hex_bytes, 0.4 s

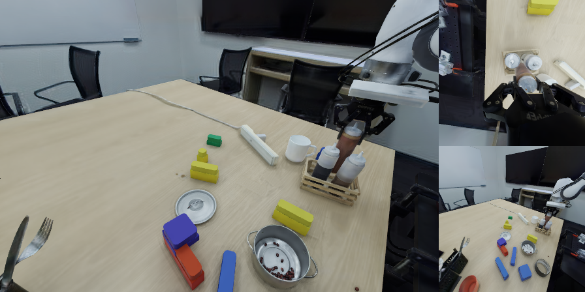R 406 280 467, 1 100 -2, -85 2 52, 49. Camera 469, 3 57 82, 100 -5 0

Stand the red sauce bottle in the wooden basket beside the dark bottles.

7F0803919800800800E33
